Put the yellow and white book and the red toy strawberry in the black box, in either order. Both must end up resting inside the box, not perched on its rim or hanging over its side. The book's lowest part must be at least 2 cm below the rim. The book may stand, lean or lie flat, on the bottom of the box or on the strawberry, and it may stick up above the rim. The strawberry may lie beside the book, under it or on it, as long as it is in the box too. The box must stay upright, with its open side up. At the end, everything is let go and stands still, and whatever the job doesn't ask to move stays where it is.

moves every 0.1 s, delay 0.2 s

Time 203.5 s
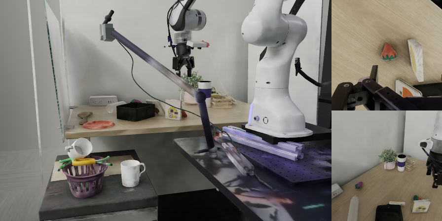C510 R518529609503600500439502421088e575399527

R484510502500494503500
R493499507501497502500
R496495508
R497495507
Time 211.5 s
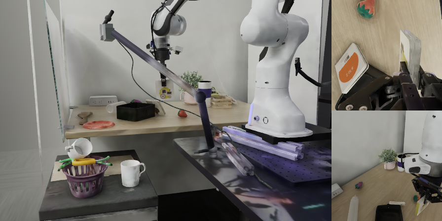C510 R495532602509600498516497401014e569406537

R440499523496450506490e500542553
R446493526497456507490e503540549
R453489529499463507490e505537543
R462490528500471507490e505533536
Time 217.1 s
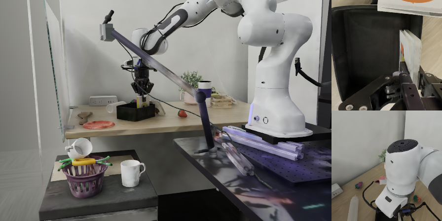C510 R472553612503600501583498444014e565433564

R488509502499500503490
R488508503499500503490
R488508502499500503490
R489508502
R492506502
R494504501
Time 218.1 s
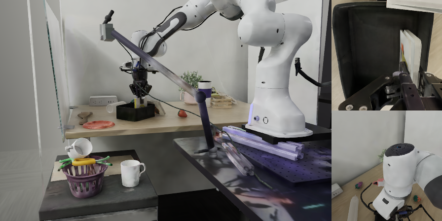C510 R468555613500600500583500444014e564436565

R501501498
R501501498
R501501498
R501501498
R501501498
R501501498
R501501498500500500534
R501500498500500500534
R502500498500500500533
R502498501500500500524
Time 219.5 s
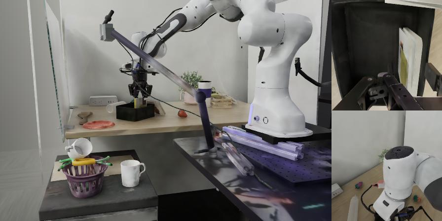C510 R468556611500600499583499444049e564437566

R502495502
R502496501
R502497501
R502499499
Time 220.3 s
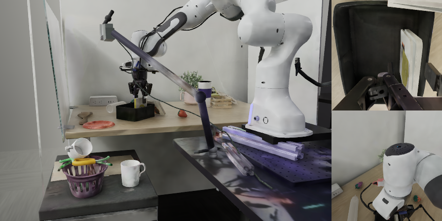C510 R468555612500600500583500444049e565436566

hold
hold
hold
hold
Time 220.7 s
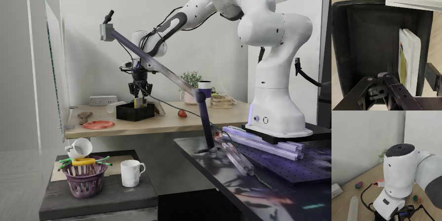C510 R469555612500600500583500444049e565436566

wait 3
R501484500
R503467501
R513455502500503500500
R525448501499507500500
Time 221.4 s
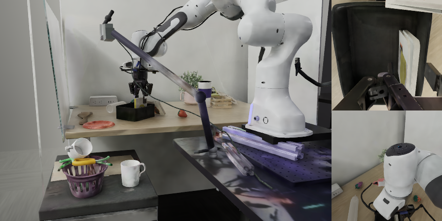C510 R469553613500600501583501444049e566434565

R535459501498514499518
R541473500497521499518
R541488498497526499515
R538498496497528499505
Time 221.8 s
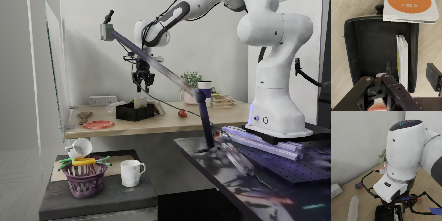C510 R476539616500600502574502433064e571425561

R534504497498529500500
R532507499498530501500
R531508500499530502500
R530508501499530502500
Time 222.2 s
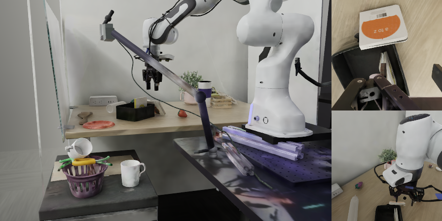C510 R486540617502600501556500417067e575421559

R530508501500530502500
R529508501500530501500
R529508500500530501500
R528508500499530502500
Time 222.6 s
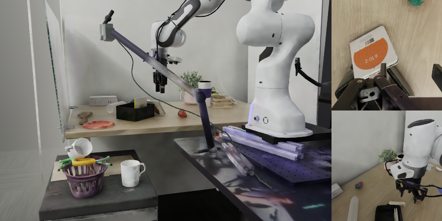C510 R496544619501600501530500405067e578418557

R528508500499530502500
R528508501499530502500
R527509501499530501500
R527509500500530501500
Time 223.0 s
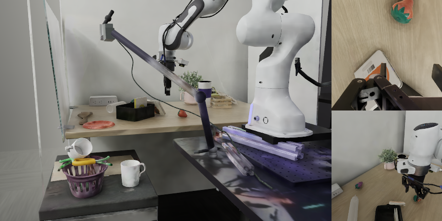C510 R507547621501600500497500400067e580416555

R524509499500528501500
R521508498499525502500
R516506497499521502500
R509504496499515502500
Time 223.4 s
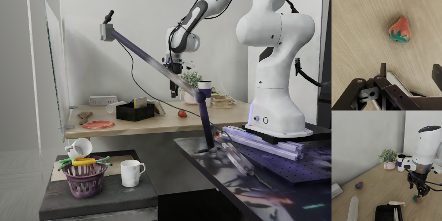C510 R515550623501600501471501404067e582415554

R506503496499512501500
R504503495499511501500
R504503496499511501500
R504504496499510501500
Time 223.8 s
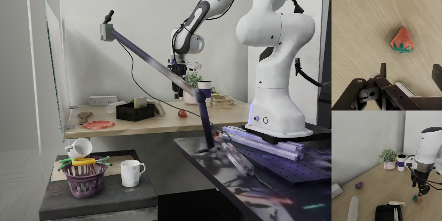C510 R519551624501600501460501408067e582414554

R504504496499510501500
R504505496499510502500
R502504495499508502500
R499503495499505501500
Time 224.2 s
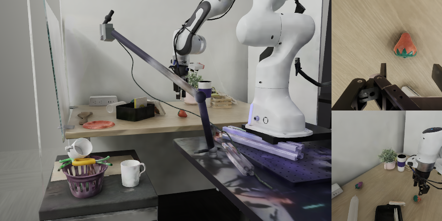C510 R522551624501600501453502412067e583414553

R497502494499503501500
R495501494
R494501494
R495501494
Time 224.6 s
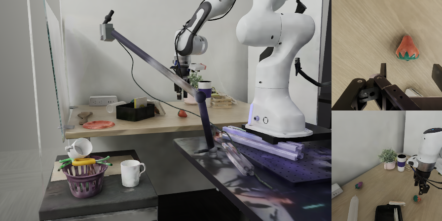C510 R523552625501600501450502414067e583414553

R495501495
R495501496
R496500497
R497500499
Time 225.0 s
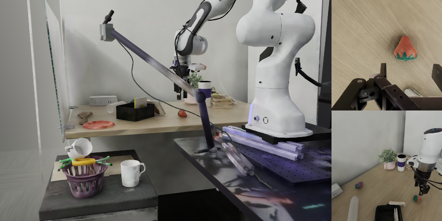C510 R522552623501600501449501414067e583414553

hold
hold
hold
hold
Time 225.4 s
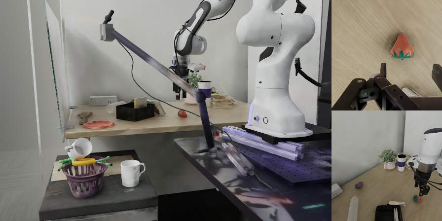C510 R521552623500600500449501414067e583414553

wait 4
R500513500499498500500
R501525500499497500500
R501537500499495500500
R501542503500494500500
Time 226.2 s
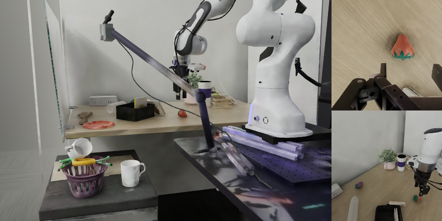C510 R522554622500600499449499414067e583415555

R501537505501494500500
R499532506501495499500
R498526508502496499500
R497522510502497499500
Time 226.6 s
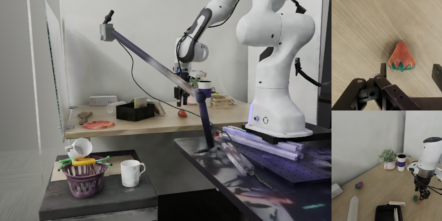C510 R523563621499600498451498413067e583419559

R497518510503497499500
R497517510502498499500
R498516510502498498500
R498516509502498498500
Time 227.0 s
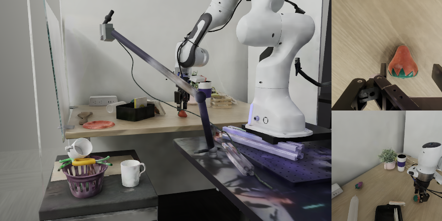C510 R522567621499600498452497412067e582422561

R498516509503498498500
R498514509503498498500
R498511509502499498500
R498509509
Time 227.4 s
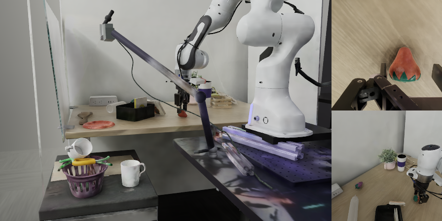C510 R522570621499600498453498412067e582423562

R498507509
R499507508
R499507508
R499507506
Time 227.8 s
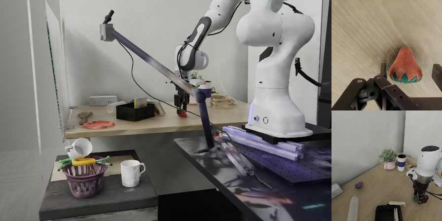C510 R522571622499600498453498412067e581424563

R499506504501499499460
R499504503501500500460
R500502501501500500460
R501500501501500500460
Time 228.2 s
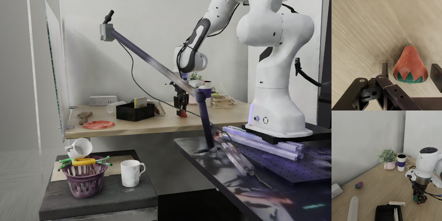C510 R522573623501600499453500412048e580425563

R501500500500500500460
R501500499500500501460
R501500499500500501460
R501500498500500500460
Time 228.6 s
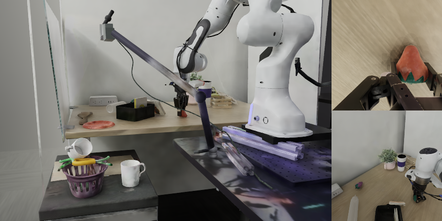C510 R522573623501600500453500412041e579426564

R501500498
R501500497
R501500497
R501500497
R501500497
R501500497
R501500497
R501500497
R501500497
R500484497
R499468498
R492447498500501500490
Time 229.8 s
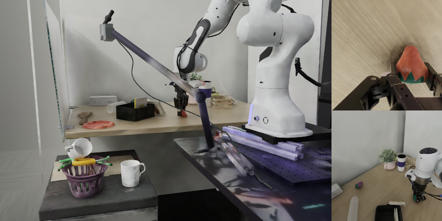C510 R522573623501600500453500412041e580425563

R487428500
R477420499499503499490
R469420497
R463435496498502499490
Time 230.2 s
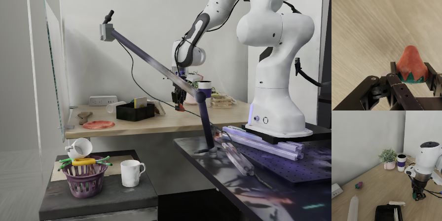C510 R517559624499600501451501413041e580420558

R459451498
R458464500498503499490
R468477502497503499490
R465483503497503500490
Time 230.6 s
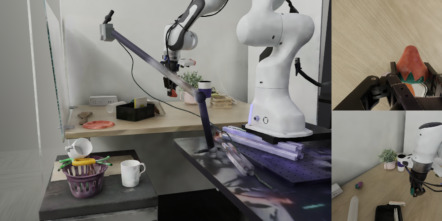C510 R506544622500600502451502413041e578414552

R460486504497503500490
R452488505497503500490
R460491504497503500490
R457494505497503500490
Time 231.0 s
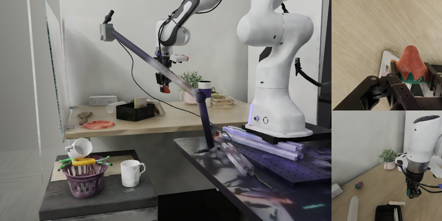C510 R496540621501600503450503414041e574415552

R457496507497503500490
R452497509497504500490
R462498510497503500490
R460498510498503499490
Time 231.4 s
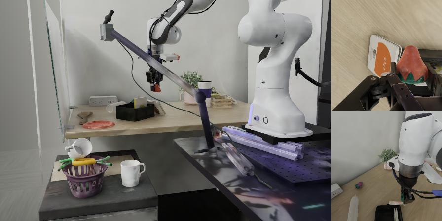C510 R484539620500600502448501415041e569418554

R460498511498503499490
R458498511499503499490
R462497511499503499490
R467498511499502498490
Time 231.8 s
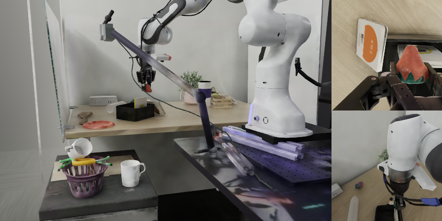C510 R471539620499600501447500416041e562424556

R473498511499502498490
R478497512499502498490
R481497511499502499490
R485497511
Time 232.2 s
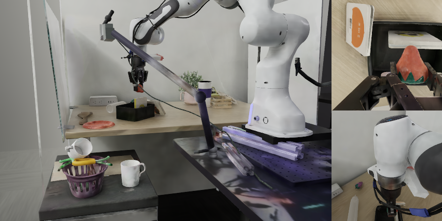C510 R464539620499600501446500416041e558429557

R487497511
R489497510499502498490
R489496510499502498490
R489496509499502498490
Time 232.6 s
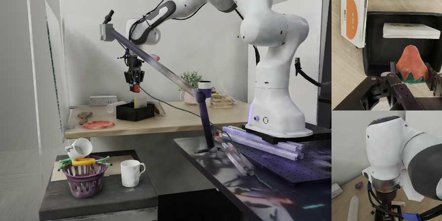C510 R460539620499600501446500416041e555431557

R491496509
R495496509
R498497509
R499497509
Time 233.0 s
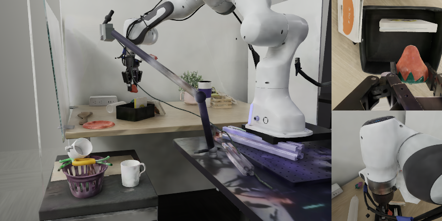C510 R457539620499600501445500416041e553433558

R500496509
R500496508
R499496508
R498496506
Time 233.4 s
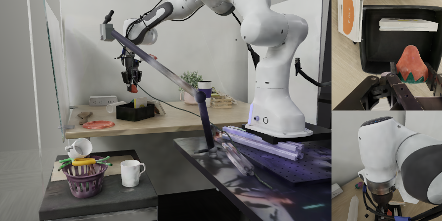C510 R458540621500600500445500417041e553434558

R498497504
R498498502
hold
hold
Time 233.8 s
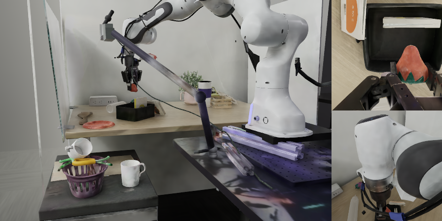C510 R457539623501600500444500417041e552436558

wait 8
R501514497
R500528496
R499542496
R498551498500501501490
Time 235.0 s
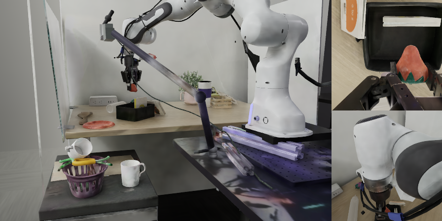C510 R457540622502600499444500417041e551437559

R496540500
R495538501501502502490
R495533503502502503490
R494528504502502503490
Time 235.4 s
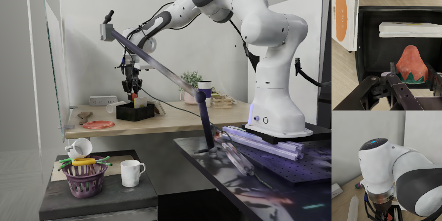C510 R458554621503600498444500417041e550442561

R494527504502501503490
R494524504502501502490
R493521504502501502490
R493518505502501502490
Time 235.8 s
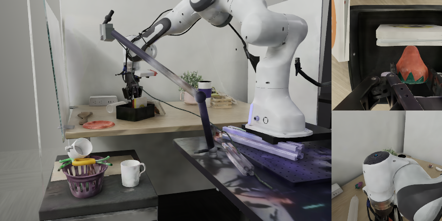C510 R459562620502600498444500417041e549446562

R492513505502501503490
R492511506502501503490
R493510506502501503490
R493511506502501502490
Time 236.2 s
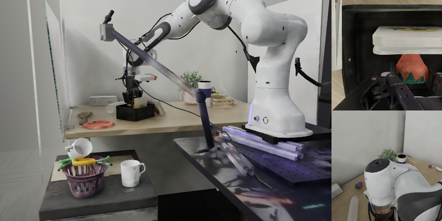C510 R458566620502600498444500417041e548448562

R493512505502501502490
R493513505502501502490
R492510505502501502490
R493507505502501503490
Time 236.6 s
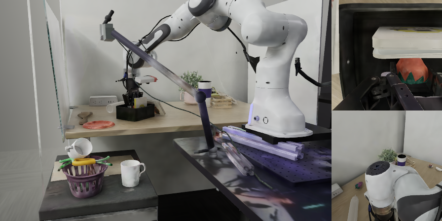C510 R459568620503600498444500417041e548450563

R493504506502502503490
R493502506502502503490
R494502505502501502490
R494502505502501502490
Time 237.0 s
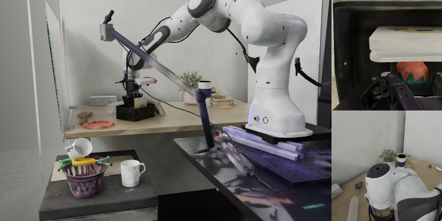C510 R458569620502600498444500417041e547451563

R495502504
R496502503
R498502501
hold
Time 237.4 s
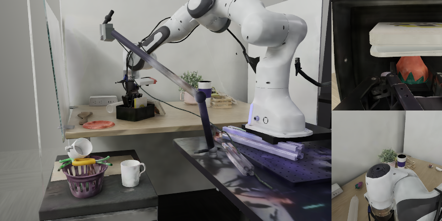C510 R457570621501600500444500417041e547451563

hold
R500500500500500500514
R500499500500500500513
R500499500500500500513
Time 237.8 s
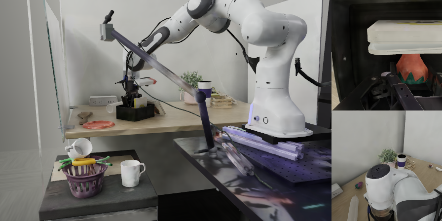C510 R457570621501600500443500418041e547452563

R500499500500500500507
R501486500
R501474500
R501454499
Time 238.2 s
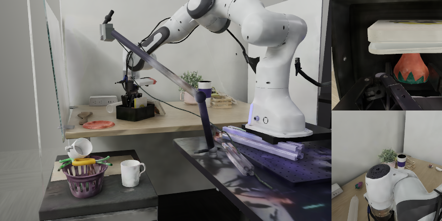C510 R456569622500600500443500418054e547451562

R502438496
R505425493
R509419490497500498500
R512424488496500498500
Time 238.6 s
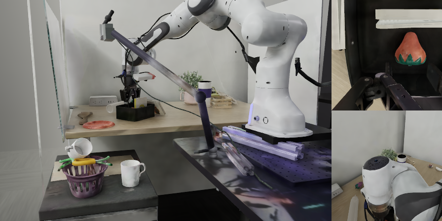C510 R454558625499600503443502418054e548446561

R514431486495500498500
R515454485495499498500
R515474484495499498500
R514490484495498498500
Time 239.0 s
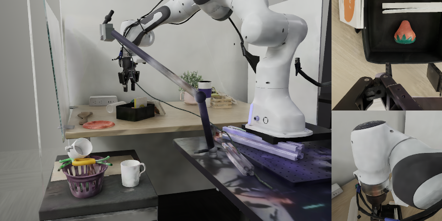C510 R453537626499600504442503419054e550438558

R514498484495498498500
R513498485495498498500
R512496486495498499500
R511494489496498499500
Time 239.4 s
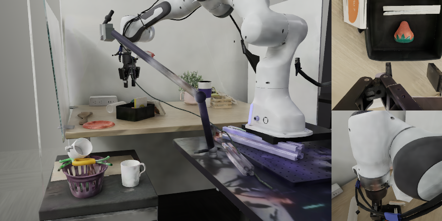C510 R454536624500600504442503419054e551436558

R508493492497498499500
R505495495
R502497497
hold
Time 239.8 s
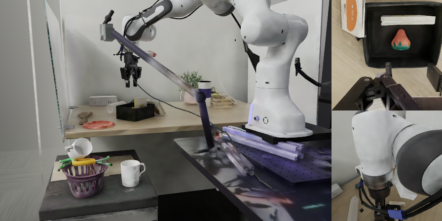C510 R457534622501600500443500418054e552434557

R499502500
R498502502
R498502502
R498502503
